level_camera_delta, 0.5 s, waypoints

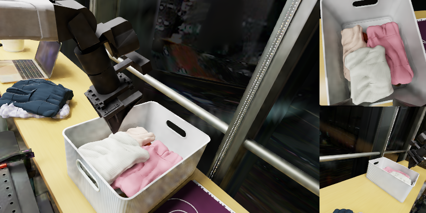R -70 310 432, 39 87 29, 61 -1 -79, 73. Camera 551, 10 48 87, 98 -21 0

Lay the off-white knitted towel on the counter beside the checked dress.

R546601503491482504501
